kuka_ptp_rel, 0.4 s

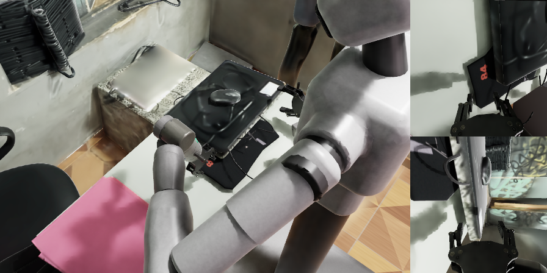R joints -53 37 -21 -124 -63 34 -20, 276 -213 82, 96 3 -29, 29 -3 96, 72. L joints -31 56 50 -113 -146 47 62, 305 122 71, 0 -43 -90, -7 -90 43, 43. Camera -109 616 1002, 40 -48 -78, -77 -64 0

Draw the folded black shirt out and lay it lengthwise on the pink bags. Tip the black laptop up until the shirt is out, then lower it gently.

R: PTP_REL {A1 1.05, A2 0.01, A3 -0.89, A4 1.71, A5 -1.64, A6 0.71, A7 0.18}
L: PTP_REL {A1 -1.43, A2 -0.25, A3 2.19, A4 0.58, A5 -1.06, A6 -0.63, A7 -0.53}
